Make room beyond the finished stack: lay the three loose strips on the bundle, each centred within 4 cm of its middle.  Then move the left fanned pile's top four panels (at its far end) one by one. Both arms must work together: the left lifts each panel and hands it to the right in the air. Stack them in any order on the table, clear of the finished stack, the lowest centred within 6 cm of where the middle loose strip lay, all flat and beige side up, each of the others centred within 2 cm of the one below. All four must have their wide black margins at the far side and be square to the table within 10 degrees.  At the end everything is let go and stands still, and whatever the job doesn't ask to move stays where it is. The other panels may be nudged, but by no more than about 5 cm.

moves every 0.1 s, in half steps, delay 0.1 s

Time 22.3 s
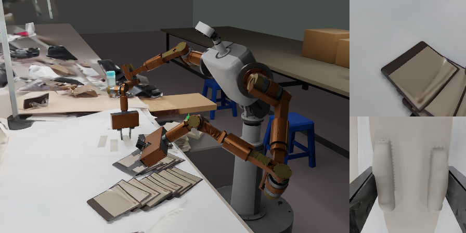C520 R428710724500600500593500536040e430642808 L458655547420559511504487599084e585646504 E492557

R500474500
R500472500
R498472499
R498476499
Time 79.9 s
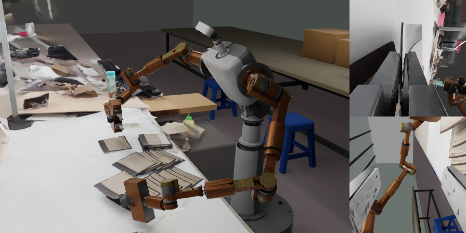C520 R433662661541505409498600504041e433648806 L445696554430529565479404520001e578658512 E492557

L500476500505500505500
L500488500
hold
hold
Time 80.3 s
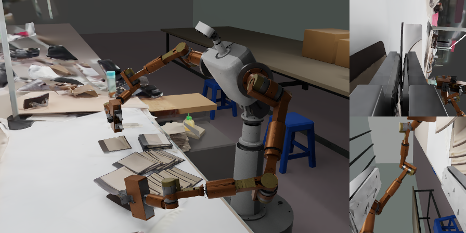C520 R433662661541505409498600504041e433648806 L445693554429526566481403518001e579659513 E492557

hold
L496492515e494498500
L485472552498508499500e477496502
L475448597496518501500e453492504
L469422635493522502500e436486506
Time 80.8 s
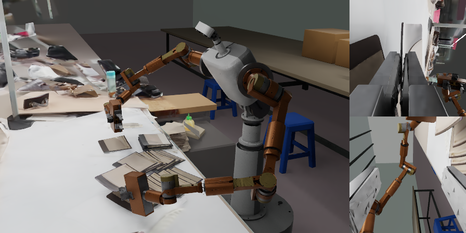C520 R433662661541505409498600505041e433648805 L444690562432527568481404520001e576658513 E492557

L473408650493522504500e430482509
L481396658490524508500e423476509
L494398649490522508500e425472509
L504408629491518510500e436470508
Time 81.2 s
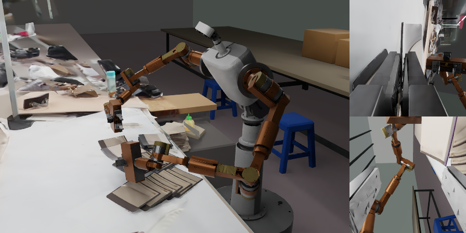C520 R433662661541505409498600505041e433648805 L440671593444530577487405528001e562654514 E492557

L507428599494514509500e450474508
L506458555497508505500e470484505
L502480523e487494503
L499496504
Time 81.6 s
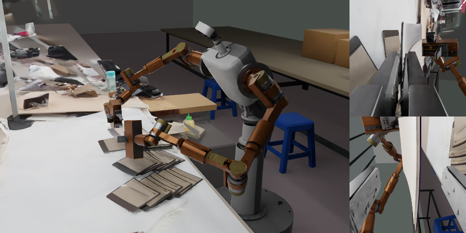C520 R433662661541505409498600505041e433648805 L441658612449530581495405532001e553650516 E492557

hold
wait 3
R504502493500500500492
R505504487502500501492
R505502487
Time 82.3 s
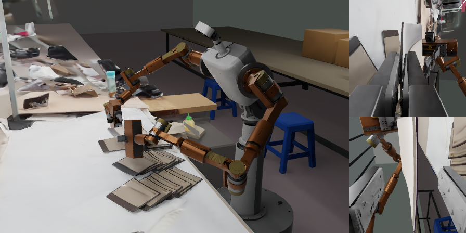C520 R433663661540505409498600505035e433649805 L441658612449530581495405532001e553649516 E492557

R505500489e516530488
R505502489e520536489
R506508491
R504504491
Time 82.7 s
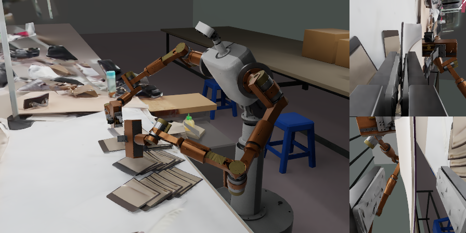C520 R434664658540506409498600506034e435653803 L441658612449530581495405532001e553649516 E492557

R504500493500500500488
R504500493500500500487
R502502492e510516492
R502502492e510518492
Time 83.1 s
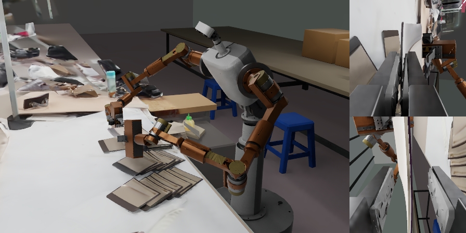C520 R435664657540506409498600506022e436654801 L441658612449530581495405532001e553649516 E492557

R504502493
R504502493
R504502493
R504500493
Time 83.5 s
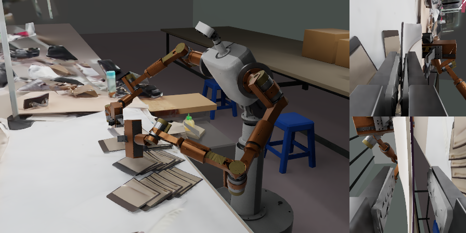C520 R436664655540506409498600505021e437656800 L441658612449530581495405532001e553649516 E492557

R504500493
R502502492
R501502496500502500478
R501500498500502500478
